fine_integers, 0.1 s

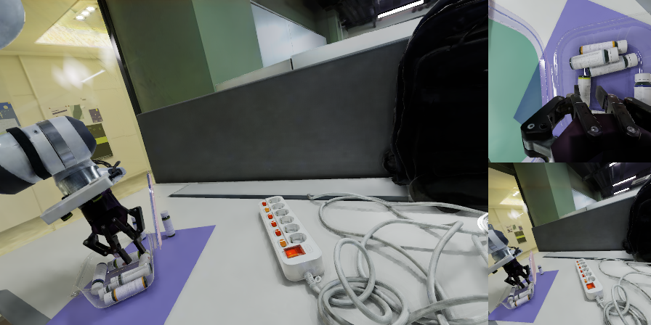R 416 192 50, 5 -39 -92, -72 63 -31, 29. Camera 150 -324 323, 82 52 -23, 48 -85 -22
41608,19227,5020,11702,-27336,5897,2935

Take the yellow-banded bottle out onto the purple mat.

41869,19166,4143,11700,-27345,5903,3009
